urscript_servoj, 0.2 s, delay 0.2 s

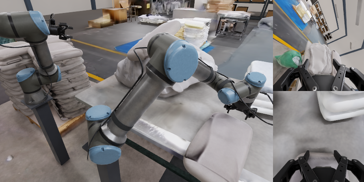R joints -128 -129 -84 -42 102 -34, 558 -878 66, 36 -1 -93, -4 -100 -1, 87. L joints -25 -62 -125 -111 17 55, 455 405 387, 82 -52 -23, -7 -50 86, 87. Camera -343 -806 685, 68 49 -54, 58 -82 -1
servoj([-2.2289, -2.2483, -1.4626, -0.7289, 1.7838, -0.5924]) # right
rq_move(0) # right
servoj([-0.4396, -1.0761, -2.1792, -1.9322, 0.2956, 0.9631]) # left
rq_move(1) # left

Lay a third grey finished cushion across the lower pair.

rq_move(2) # right
servoj([-0.4556, -1.0634, -2.1925, -1.9260, 0.2806, 0.9551]) # left
rq_move(0) # left
